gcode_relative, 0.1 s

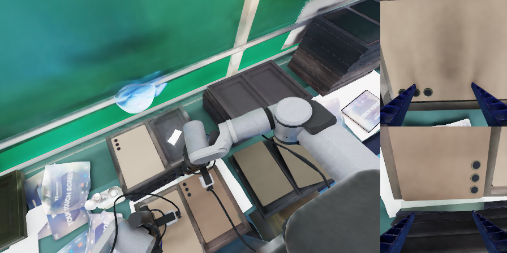R 354 7 78, -11 1 -99, 3 100 1, 102. L 232 246 41, 1 -15 -99, -100 5 -1, 101. Camera 195 115 868, 40 -21 -89, -47 -88 0

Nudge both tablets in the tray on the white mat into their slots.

T1 G91 G1 X-0.5 Y0.0 Z0.0 A0.0 B0.0 C0.0 S101.7
T2 G91 G1 X0.0 Y0.0 Z-0.4 A0.0 B0.0 C0.0 S101.8
